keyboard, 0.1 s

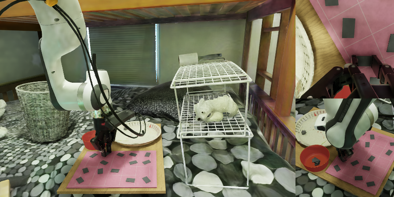R -191 454 737, 0 100 1, -50 1 -87, 29. Camera 488, -1 29 96, 100 4 0

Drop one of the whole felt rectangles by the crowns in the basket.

> d6 r9 w19 x29
